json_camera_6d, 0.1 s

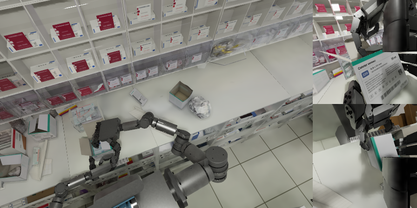R -279 257 1199, 23 63 74, 69 43 -58, 121, tips -104 -16 160, -179 -144 143, -159 -169 145, -51 -80 43, -35 -101 41. L -368 323 1244, -42 -79 45, 85 -51 -11, 113, tips -104 19 158, -174 157 132, -142 170 142, -47 84 41, -29 104 40. Camera 1305, 0 -53 -85
{"right": {"position": [-0.279, 0.257, 1.199], "rotation": [0.683, -0.648, 0.338, 0.693, 0.428, -0.580], "gripper": 0.121, "thumb": [-0.104, -0.016, 0.160], "index": [-0.179, -0.144, 0.143], "middle": [-0.159, -0.169, 0.145], "ring": [-0.051, -0.080, 0.043], "little": [-0.035, -0.101, 0.041]}, "left": {"position": [-0.368, 0.323, 1.244], "rotation": [-0.314, -0.341, -0.886, 0.853, -0.510, -0.106], "gripper": 0.113, "thumb": [-0.104, 0.019, 0.158], "index": [-0.174, 0.157, 0.132], "middle": [-0.142, 0.170, 0.142], "ring": [-0.047, 0.084, 0.041], "little": [-0.029, 0.104, 0.040]}}

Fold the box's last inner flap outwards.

{"right": {"position": [-0.266, 0.255, 1.203], "rotation": [0.685, -0.645, 0.338, 0.692, 0.431, -0.579], "gripper": 0.119, "thumb": [-0.104, -0.016, 0.160], "index": [-0.179, -0.144, 0.143], "middle": [-0.159, -0.169, 0.145], "ring": [-0.051, -0.080, 0.042], "little": [-0.035, -0.101, 0.040]}, "left": {"position": [-0.367, 0.326, 1.245], "rotation": [-0.316, -0.346, -0.883, 0.853, -0.510, -0.105], "gripper": 0.105, "thumb": [-0.103, 0.019, 0.158], "index": [-0.174, 0.157, 0.132], "middle": [-0.142, 0.170, 0.142], "ring": [-0.047, 0.084, 0.041], "little": [-0.029, 0.104, 0.040]}}
